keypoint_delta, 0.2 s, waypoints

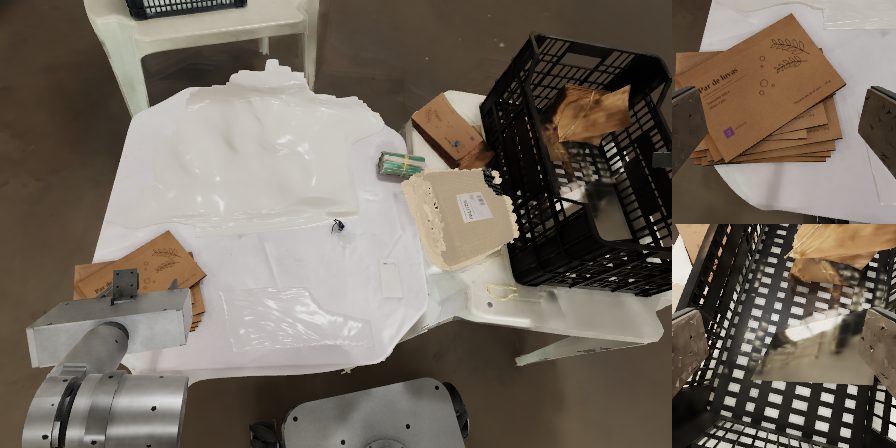R 699 414 404, -11 81 57, 98 -3 22, 78. L -188 578 158, -13 83 54, 98 3 19, 78. Camera 725, 16 88 45, 98 -18 0

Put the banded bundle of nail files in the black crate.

R497501494500502500501505495 L502500499501500500501500500
